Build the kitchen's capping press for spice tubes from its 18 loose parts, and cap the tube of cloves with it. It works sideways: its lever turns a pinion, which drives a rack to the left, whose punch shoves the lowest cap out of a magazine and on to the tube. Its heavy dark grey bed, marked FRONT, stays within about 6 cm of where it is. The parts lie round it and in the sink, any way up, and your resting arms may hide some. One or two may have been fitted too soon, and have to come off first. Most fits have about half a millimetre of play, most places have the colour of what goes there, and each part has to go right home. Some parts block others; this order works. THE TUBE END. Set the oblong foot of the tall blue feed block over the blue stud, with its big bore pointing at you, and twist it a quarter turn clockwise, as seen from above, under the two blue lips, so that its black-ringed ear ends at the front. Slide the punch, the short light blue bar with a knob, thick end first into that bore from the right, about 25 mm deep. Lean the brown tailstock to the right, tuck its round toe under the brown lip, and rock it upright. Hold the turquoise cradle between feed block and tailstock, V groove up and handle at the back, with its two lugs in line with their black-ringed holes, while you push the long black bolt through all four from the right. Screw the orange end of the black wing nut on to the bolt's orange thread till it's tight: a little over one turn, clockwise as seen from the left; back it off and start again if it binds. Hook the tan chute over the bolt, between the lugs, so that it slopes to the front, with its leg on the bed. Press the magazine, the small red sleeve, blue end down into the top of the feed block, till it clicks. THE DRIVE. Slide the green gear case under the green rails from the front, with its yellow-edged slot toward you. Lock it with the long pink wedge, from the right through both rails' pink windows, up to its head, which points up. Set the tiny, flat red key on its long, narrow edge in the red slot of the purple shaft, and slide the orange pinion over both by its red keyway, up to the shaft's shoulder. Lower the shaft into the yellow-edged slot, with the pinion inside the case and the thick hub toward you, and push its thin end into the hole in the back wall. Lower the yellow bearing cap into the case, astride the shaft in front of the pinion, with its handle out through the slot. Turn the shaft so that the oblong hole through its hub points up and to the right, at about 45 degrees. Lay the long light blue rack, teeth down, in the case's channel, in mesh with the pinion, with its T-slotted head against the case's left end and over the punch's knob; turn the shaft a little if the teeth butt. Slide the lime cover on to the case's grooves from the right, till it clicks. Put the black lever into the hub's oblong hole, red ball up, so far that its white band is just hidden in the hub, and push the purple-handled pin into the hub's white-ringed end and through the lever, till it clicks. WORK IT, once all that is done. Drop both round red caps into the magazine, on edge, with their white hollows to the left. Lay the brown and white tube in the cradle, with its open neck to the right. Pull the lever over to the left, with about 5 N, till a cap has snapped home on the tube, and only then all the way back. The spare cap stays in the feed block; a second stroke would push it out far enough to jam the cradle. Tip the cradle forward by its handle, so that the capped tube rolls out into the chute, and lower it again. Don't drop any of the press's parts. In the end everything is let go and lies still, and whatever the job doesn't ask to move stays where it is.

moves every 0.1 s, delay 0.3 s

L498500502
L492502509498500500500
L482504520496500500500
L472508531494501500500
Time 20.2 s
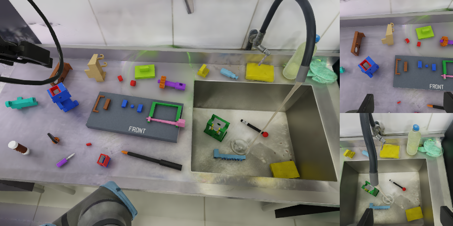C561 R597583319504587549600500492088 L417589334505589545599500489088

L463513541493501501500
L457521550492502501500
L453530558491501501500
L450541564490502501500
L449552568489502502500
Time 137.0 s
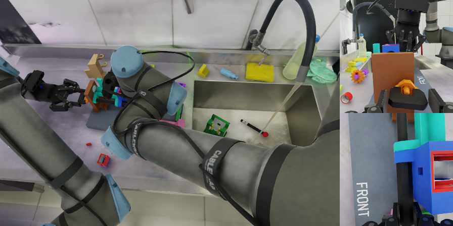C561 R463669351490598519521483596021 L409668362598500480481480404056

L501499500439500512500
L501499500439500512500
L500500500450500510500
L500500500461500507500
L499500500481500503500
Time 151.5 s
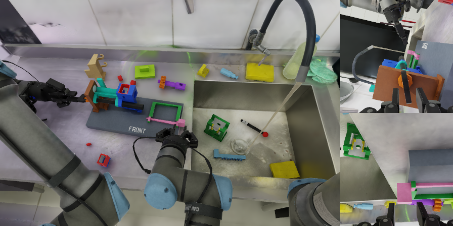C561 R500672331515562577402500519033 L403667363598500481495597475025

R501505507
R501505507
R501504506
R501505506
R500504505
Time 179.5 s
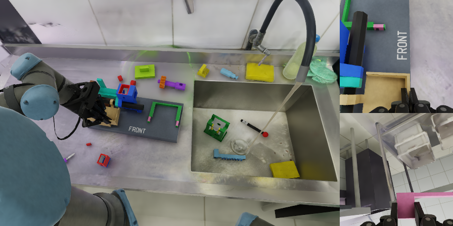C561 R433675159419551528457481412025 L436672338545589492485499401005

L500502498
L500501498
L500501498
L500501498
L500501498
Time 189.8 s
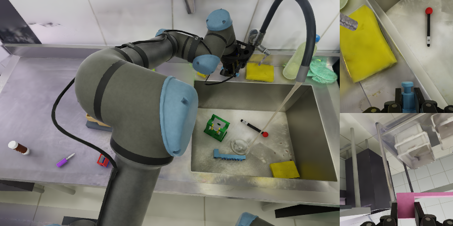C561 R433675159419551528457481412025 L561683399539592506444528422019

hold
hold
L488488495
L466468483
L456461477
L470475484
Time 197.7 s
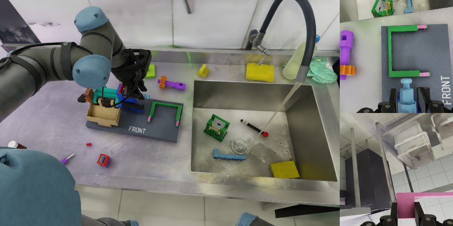C561 R433675159419551528457481412025 L467656358527596495480500402031

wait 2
L504495486501501503500
L509487459504502508500
L510485447505503510500
L506491465503502506500
L502498489
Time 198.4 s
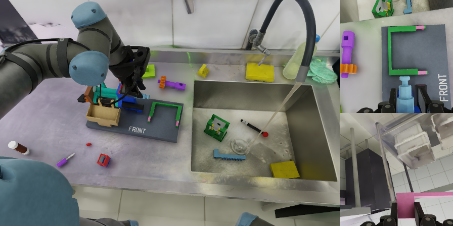C561 R433675159419551528457481412025 L468653353523597496480501402031

hold
hold
hold
L489504495501500501500
L462517481502501504500
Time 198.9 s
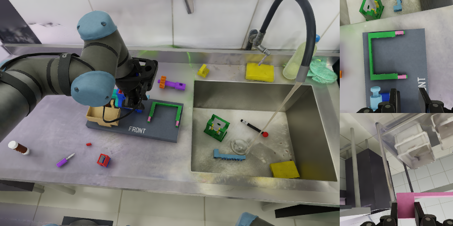C561 R433675159419551528457481412025 L469651344518598498478503403031

L430534459503502508500
L412548438502502511500
L416553427501502512500
L434550430499502510500
L460535449499502507500
L483517475499501503500
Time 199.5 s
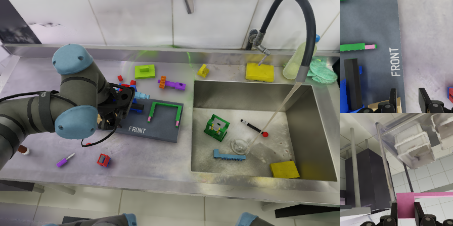C561 R433675159419551528457481412025 L446663328508600501475503403031

L496504494
hold
hold
hold
hold
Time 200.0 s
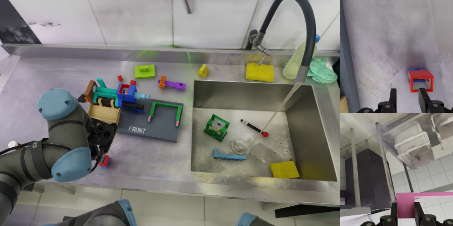C561 R433675159419551528457481412025 L432674312500600500473500404031

L500501497500500500523
L500501495500500500523
L500502493500500500522
L500502494500500500509
L499502494
L499501494
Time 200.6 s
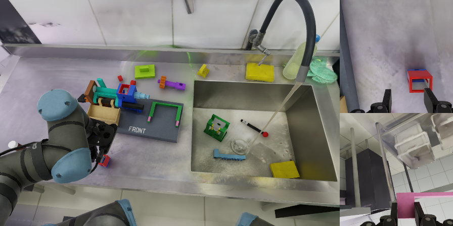C561 R433675159419551528457481412025 L432675311500600500473500404054

L500501495
L500501496
L500502496
L500502496
L500502496
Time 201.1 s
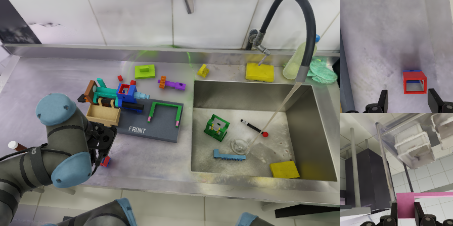C561 R433675159419551528457481412025 L431675309500600500473500404054

L500501497
L500501496
L500501496
L500501496
L500501496
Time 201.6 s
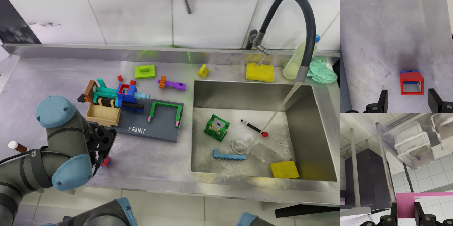C561 R433675159419551528457481412025 L431675308500600500473500404054

L500501496
L500502496
L500502497
L500501497
hold
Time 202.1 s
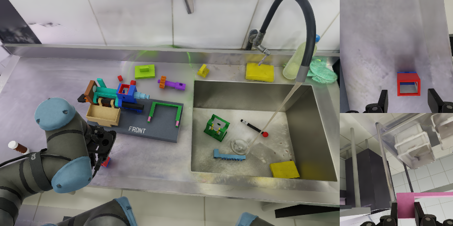C561 R433675159419551528457481412025 L431675307500600500473500404054

hold
hold
hold
hold
hold
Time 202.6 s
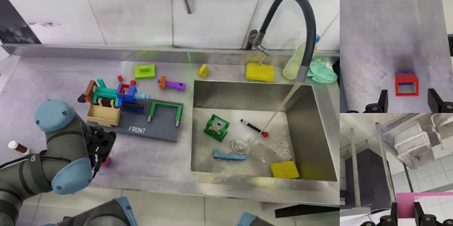C561 R433675159419551528457481412025 L431676306500600500473500404054

hold
L500506500
L499511500
L499510500
L500509501
L500509501
L500512500
L500511500
L500510500
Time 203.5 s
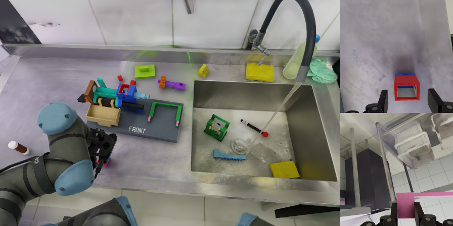C561 R433675159419551528457481412025 L431680306500600500474500404054

L500509500
L500505500
L500503500
L500502500
L500502500
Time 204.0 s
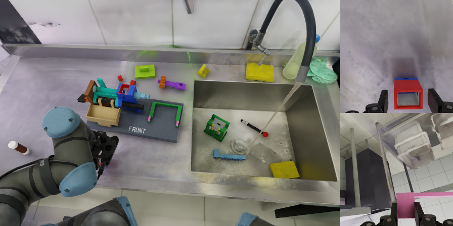C561 R433675159419551528457481412025 L431684306500600500473500404054

L500503500
L500502500500500500460
L500501500500500500460
L500500500500500500460
L500500501500500500463
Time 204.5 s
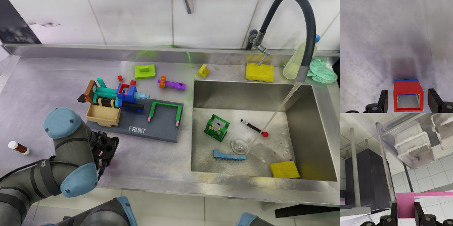C561 R433675159419551528457481412025 L431685306500600500473500404054

L500500501500500500464
L500500501500500500464
hold
hold
hold
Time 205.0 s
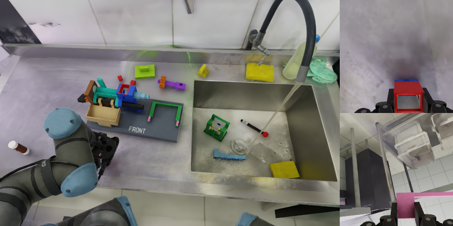C561 R433675159419551528457481412025 L431685306500600500474500404036

hold
L500494500
L500489500
L500484501
L500484501
L500489501
L500495501
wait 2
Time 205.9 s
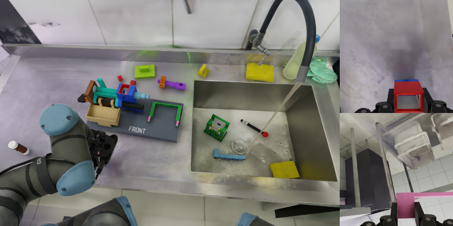C561 R433675159419551528457481412025 L431680306500600500474500404036

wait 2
L500495506
L501483520
L503466539500499500490
L507451556500498500490
L514442567500497500490
L522439572500497499490
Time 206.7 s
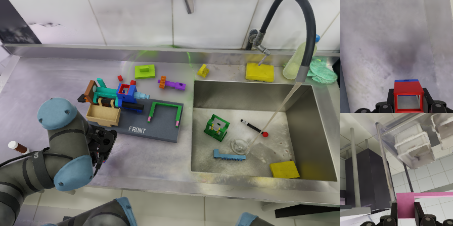C561 R433675159419551528457481412025 L431676310500600500474500404036

L528441570500497499490
L531448561500497499490
L529459547
L521474530
L510489513
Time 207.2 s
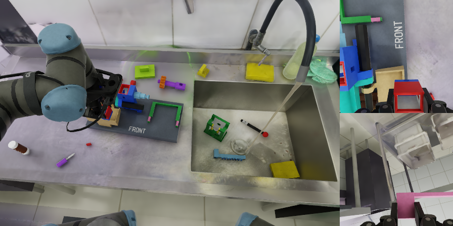C561 R433675159419551528457481412025 L441648343501600501478501402036

L502498503
hold
hold
hold
L504502510500499500490
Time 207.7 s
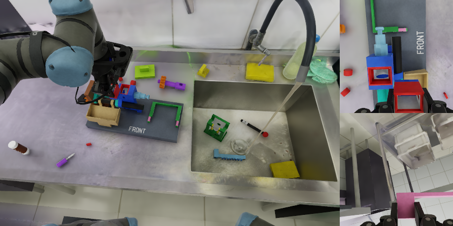C561 R433675159419551528457481412025 L446641351501600501479501402036

L514507529
L520509538501498500490
L515507526
L505502508
hold
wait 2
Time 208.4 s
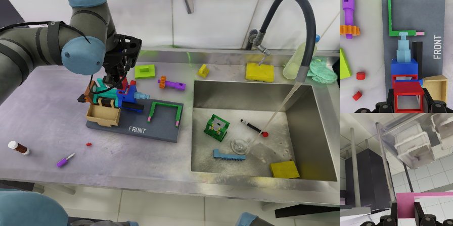C561 R433675159419551528457481412025 L451644360501600501481501402036

L500502501
L500504501
L500506501499501500490
L500507500
L500505500
L500504501
L500504500
L500506500
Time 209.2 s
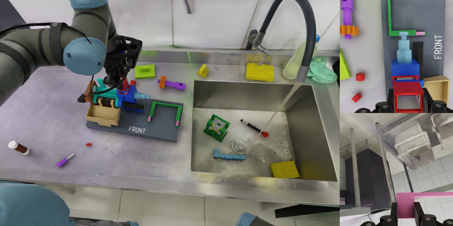C561 R433675159419551528457481412025 L451646361501600500480501402036

L500504499
L500504499
L500504499
L500504499
L500504500
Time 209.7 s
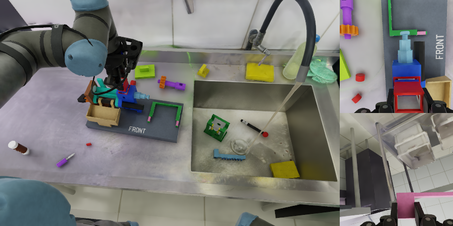C561 R433675159419551528457481412025 L451647361501600500480501402036

L500503499
L500504500
L500504499
L500504500
L500504499
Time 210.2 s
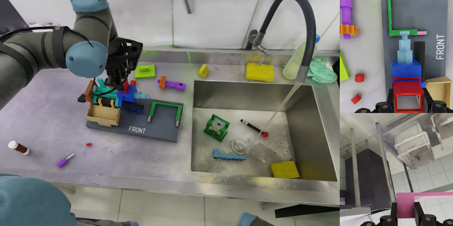C561 R433675159419551528457481412025 L451648361501600500480501402036

L500504499
L500504499
L500504499
L500504500
L500503499
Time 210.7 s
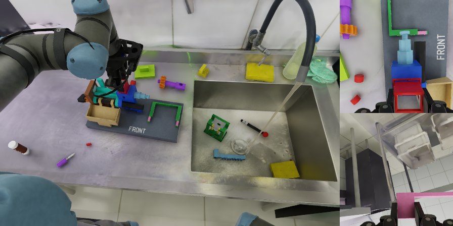C561 R433675159419551528457481412025 L451649361501600501480501402036

L500502499
L500502499
L500502499
L500502499
L500502499
L500502499
L500502499
L500502499
L500502499
L500502499
L500502499
L500502499
L500503499
L500504499
L500504499
L500503499
L500503498
L500503498
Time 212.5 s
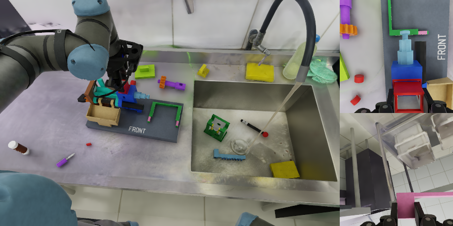C561 R433675159419551528457481412025 L451650361501600501480501402036

L500503498
L500503498
L500503498
L500503498
L500503498
L500503498
L500503498
L500503498
L500503498
L500503498499500501514
L500503498499500501514
L500503498499500500514
L500503499499500500509
L500502499
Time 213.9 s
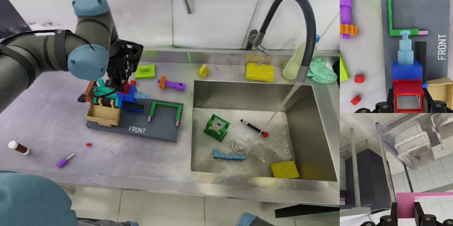C561 R433675159419551528457481412025 L451650361500600501480501402040

hold
hold
hold
hold
hold
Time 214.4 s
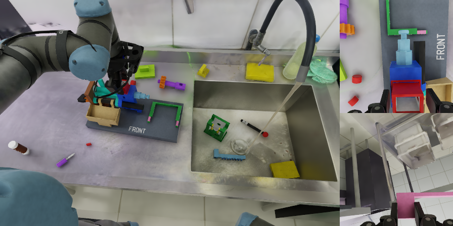C561 R433675159419551528457481412025 L451651361500600500480500402050

hold
L500494500
L500488500
L500483500
L500483500
L500483500
L500483500
L500489500
L500489500
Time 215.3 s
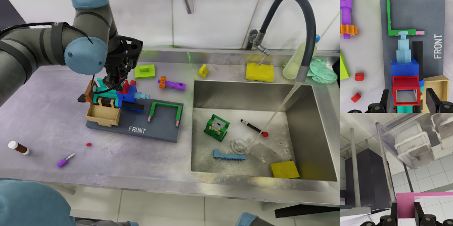C561 R433675159419551528457481412025 L451644361500600500480500402050

L500488500
L500483500
L500483500
L500488500
L500488500
